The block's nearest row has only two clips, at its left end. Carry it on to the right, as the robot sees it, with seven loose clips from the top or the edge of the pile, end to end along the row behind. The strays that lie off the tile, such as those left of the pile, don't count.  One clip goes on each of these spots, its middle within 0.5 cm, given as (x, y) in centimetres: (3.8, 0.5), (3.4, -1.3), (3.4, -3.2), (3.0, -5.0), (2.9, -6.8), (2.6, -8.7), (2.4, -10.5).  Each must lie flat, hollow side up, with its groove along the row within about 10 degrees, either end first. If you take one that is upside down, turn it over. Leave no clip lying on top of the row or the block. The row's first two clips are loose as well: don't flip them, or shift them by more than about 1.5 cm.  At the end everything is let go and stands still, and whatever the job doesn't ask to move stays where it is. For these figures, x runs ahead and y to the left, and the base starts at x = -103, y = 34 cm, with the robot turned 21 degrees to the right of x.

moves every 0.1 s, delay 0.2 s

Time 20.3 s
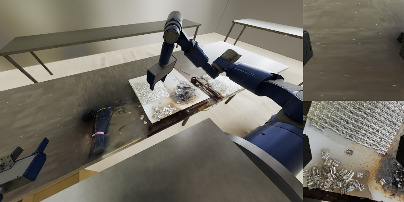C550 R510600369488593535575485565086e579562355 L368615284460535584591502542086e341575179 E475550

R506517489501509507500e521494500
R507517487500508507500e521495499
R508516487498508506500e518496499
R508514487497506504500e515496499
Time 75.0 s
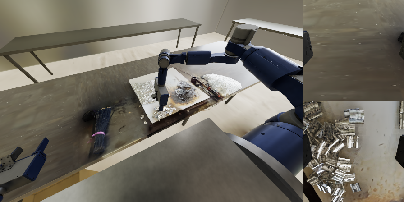C550 R514633355499600500481500598085e585543354 L368615284460535584591502542086e341575179 E475550

hold
R498501500499501506460
R496502499498501513460
R499502499498500509460
R500502499498500508460
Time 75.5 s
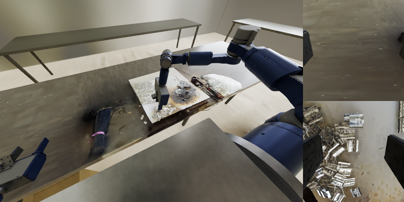C550 R513634355489599499482499598050e590544354 L368615284460535584590502543086e341575179 E475550

R497503498498500511469
R499503500498501509484
R499503499498500510500
R498503499498500513500
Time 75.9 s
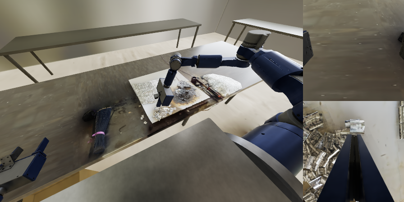C550 R512635355477597496482500598000e601548353 L368615284460535584591502542086e341575179 E475550

R500504500498501508500
R501504500
R500503499
R500502500
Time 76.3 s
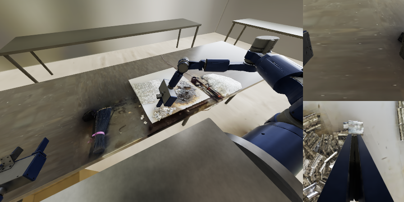C550 R512637355466594494482500598000e608551351 L368615284460535584591502542086e341575179 E475550

R500502500
hold
R500501500
R500502500
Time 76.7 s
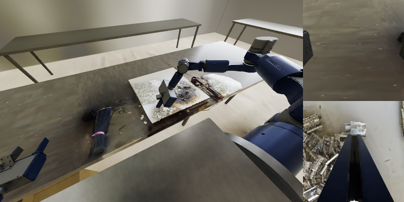C550 R512638355465593493482500598000e608551351 L368615284460535584591502542086e341575179 E475550

hold
R500501500
R500501500
R501502500
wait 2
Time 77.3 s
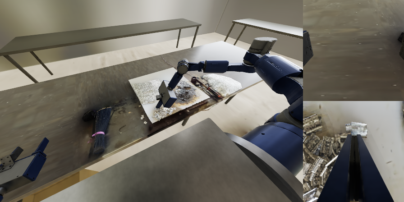C550 R512639354465593493482500598000e608552351 L368615284460535584591502542086e341575179 E475550

hold
R500499500
R501498500
R501498500
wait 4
R500499501
R500500502501500499500
R501500504
R501501504
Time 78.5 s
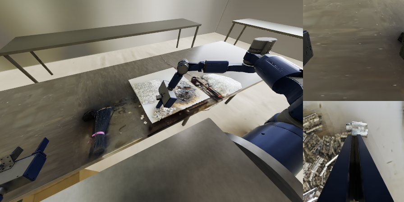C550 R512639354465594494481500598000e608552351 L368615284460535584591502542086e341575179 E475550

R500503504
R499504505
R500503505
R501502505
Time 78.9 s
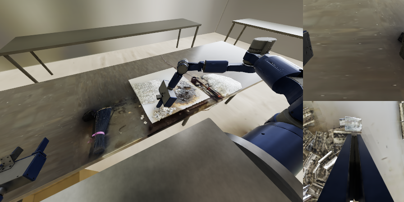C550 R512639357466594494482499598000e608552351 L368615284460535584591502542086e341575179 E475550

R501500506
R502499506
R503500506
R502500506
